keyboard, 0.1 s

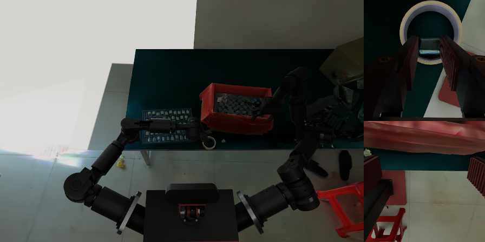R 467 1061 584, 0 100 2, 100 0 0, 86. L 169 1238 533, 29 95 11, 36 0 -93, 25. Camera 1301, 1 88 48, 100 -1 0

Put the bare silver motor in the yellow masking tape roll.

L> d3 f3 x5
